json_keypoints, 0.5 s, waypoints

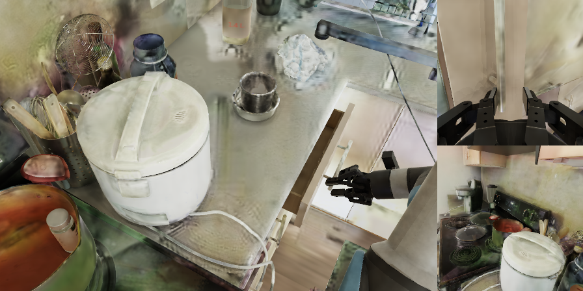R 263 -422 56, 82 9 -56, -56 0 -83, 34. Camera 266 247 905, 32 -58 -75, -88 -48 0
{"arm": {"points": [164.1, -431.9, 123.4, 278.0, -421.6, 78.2, 247.5, -421.6, 33.6]}}

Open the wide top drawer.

{"arm": {"points": [109.5, -431.6, 123.4, 222.9, -421.1, 77.0, 191.9, -421.1, 32.7]}}
